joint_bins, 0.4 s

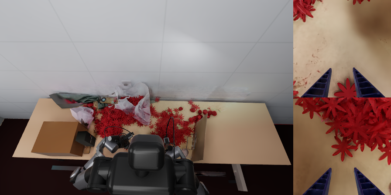R joints 15 -28 27 -140 -6 88 -69, 206 -180 48, 35 8 -93, 21 -98 0, 43. L joints 5 42 -21 -126 41 62 111, 267 136 49, 32 -46 -83, -82 -57 1, 43. Camera -35 -41 1359, 50 3 -87, 3 -100 -2

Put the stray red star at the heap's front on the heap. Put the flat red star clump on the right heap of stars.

117 137 128 141 128 139 132 76 166 146 141 116 135 106 139 60
